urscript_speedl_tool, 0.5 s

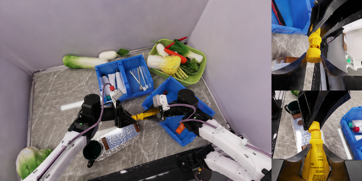R 39 571 127, -98 15 -11, -11 1 99, 24. L -12 572 114, 96 23 16, 28 -76 -58, 28. Camera 758, 0 91 40, 100 0 0

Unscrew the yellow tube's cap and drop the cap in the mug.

speedl(in_tool([0.002, 0.000, -0.001, 0.00, 0.00, 0.00]), a=5) # right
rq_move(255) # right
speedl(in_tool([-0.001, -0.001, 0.000, 0.00, 0.00, 0.00]), a=5) # left
rq_move(255) # left
